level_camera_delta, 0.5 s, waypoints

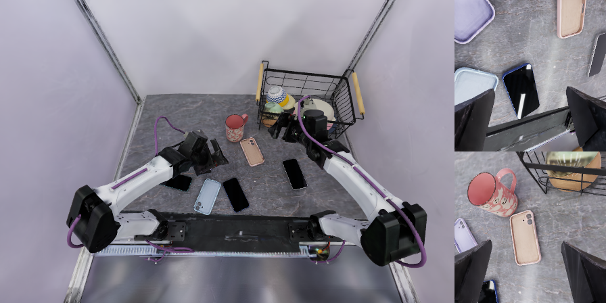R 192 643 462, -30 48 83, 92 38 11, 85. L -63 724 350, 41 79 45, 83 -52 17, 85. Camera 854, -2 87 50, 100 3 0

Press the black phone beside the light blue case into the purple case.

R529481509501509500500 L565567434477476559500
